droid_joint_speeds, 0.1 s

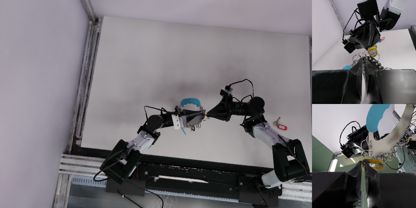R joints 20 101 44 55 -70 109, 272 -25 215, -2 100 -1, -36 -2 -93, 2. L joints -30 85 24 74 43 5, 266 26 214, 27 -95 18, -92 -31 -24, 2. Camera 11 173 1369, 23 3 -97, 11 -99 0

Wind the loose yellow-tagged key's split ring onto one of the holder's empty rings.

[0.02, 0.00, 0.00, -0.03, 0.01, -0.03, 1.00, 0.00, 0.00, 0.00, -0.01, 0.00, 0.00, 1.00]
